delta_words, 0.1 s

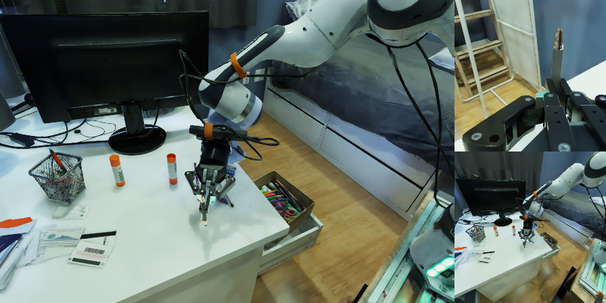R -27 479 418, -12 31 -94, -99 1 13, 9. Camera 579, 3 60 80, 100 -6 0

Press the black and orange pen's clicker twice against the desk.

R down 1 tipaway 0 close 9
